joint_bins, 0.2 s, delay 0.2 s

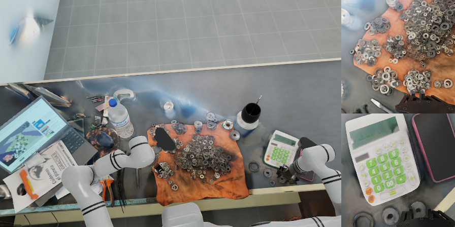R joints 3 39 -88 -94 -84 -93 236, 220 -460 19, 0 0 -100, -76 -66 0, 31. L joints -85 -72 115 92 86 103 -196, 325 79 89, 13 -9 -99, -86 -50 -7, 15. Camera 9 32 1128, 47 -3 -88, -12 -99 -2

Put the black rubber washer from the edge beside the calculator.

128 129 127 128 127 129 128 95 128 128 128 128 128 128 128 65
